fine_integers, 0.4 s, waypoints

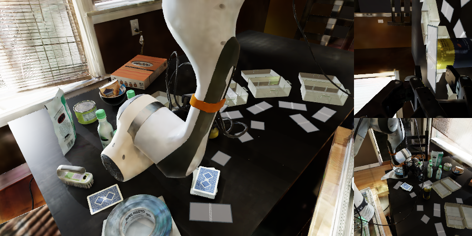R 484 7 158, 1 -99 -14, 1 14 -99, 39. Camera 195 495 546, 49 -63 -60, -80 -60 -3
48360,747,15822,-37,23653,-20473,3944

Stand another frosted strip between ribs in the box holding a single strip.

47596,-2122,15245,9,23794,-20534,3967
